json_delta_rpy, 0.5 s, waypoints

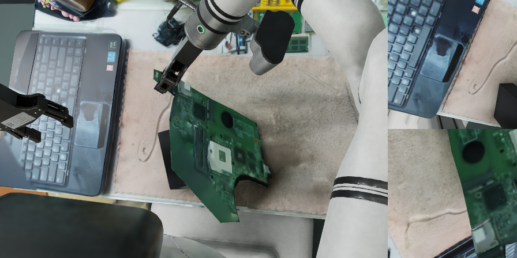R 312 28 156, -32 58 -75, -86 16 48, 31. L 211 189 230, -26 -32 -91, 37 -90 21, 62. Camera 154 -196 861, 10 23 -97, 8 -97 -22

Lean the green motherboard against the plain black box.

{"right": {"position": {"x": -6.5, "y": 9.9, "z": -10.4}, "rotation": {"roll": -2.0, "pitch": 0.5, "yaw": 0.8}, "grip": 0.00}, "left": {"position": {"x": 0.2, "y": 0.0, "z": 0.3}, "rotation": {"roll": 0.3, "pitch": -0.4, "yaw": 0.0}, "grip": 1.00}}
